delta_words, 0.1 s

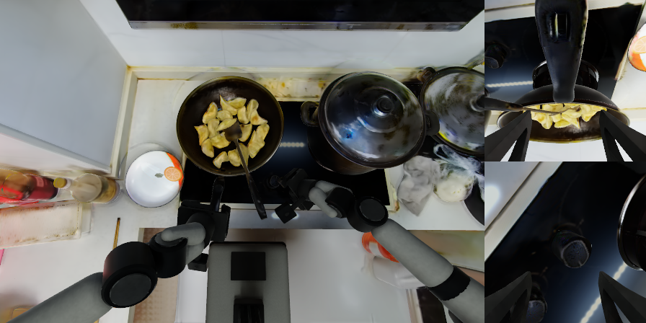R 140 661 91, -39 90 20, -60 -41 69, 59. L -76 532 25, 7 89 45, -99 0 14, 60. Camera 763, 0 97 25, 100 0 0

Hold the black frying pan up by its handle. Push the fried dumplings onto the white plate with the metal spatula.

R right 6 up 11 near 12 tipaway 3 ccw 4 tipleft 8 open 1 L left 1 tipnear 1 open 1
